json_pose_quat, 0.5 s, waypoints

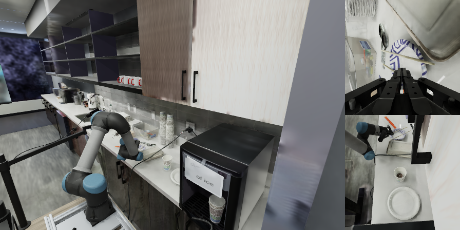R 568 442 94, 68 40 -61, -55 -27 -79, 1. Camera -248 -848 890, 69 66 -29, 69 -72 0
{"arm": {"position": [0.568, 0.442, 0.094], "rotation": [0.387, -0.770, 0.462, -0.208], "gripper": 0.001}}

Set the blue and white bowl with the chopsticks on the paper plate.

{"arm": {"position": [0.539, 0.445, 0.065], "rotation": [0.354, -0.785, 0.477, -0.178], "gripper": 0.000}}
